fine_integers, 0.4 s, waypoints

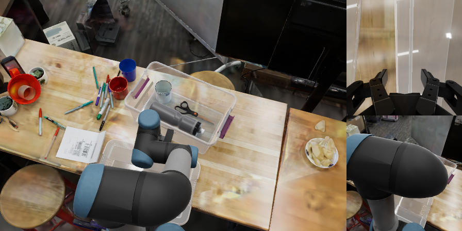R 352 173 29, 0 0 -100, -100 1 0, 58. Camera -116 -39 1270, 46 12 -88, 26 -97 0
35232,17338,2894,22117,-22240,-31,5821

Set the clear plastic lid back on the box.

35289,17329,2929,21973,-22411,14,1572
